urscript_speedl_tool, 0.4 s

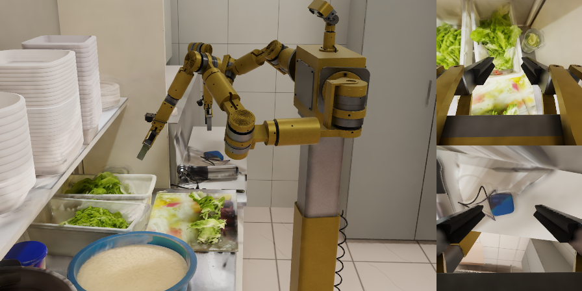R -48 753 2306, 1 100 -1, -10 1 100, 91. L -254 608 1600, -47 87 18, 16 -11 98, 55. Camera 842, 0 34 94, 100 0 0

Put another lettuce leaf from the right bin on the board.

speedl(in_tool([0.000, 0.000, 0.000, 0.00, 0.00, 0.00]), a=5) # right
rq_move(0) # right
speedl(in_tool([0.017, -0.004, 0.055, 0.00, 0.00, 0.00]), a=5) # left
rq_move(100) # left
